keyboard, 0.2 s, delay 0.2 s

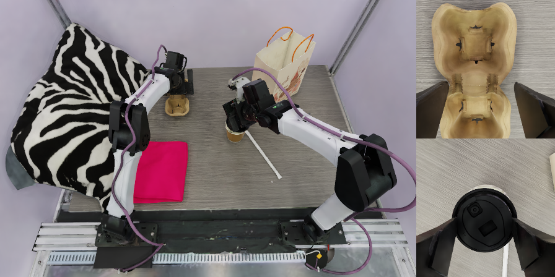R 94 707 486, -36 71 61, 86 0 51, 72. L -148 789 688, -1 79 62, 100 -2 3, 86. Camera 856, -2 87 50, 100 3 0

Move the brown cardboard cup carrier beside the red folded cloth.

R> f6 x4 L> f4
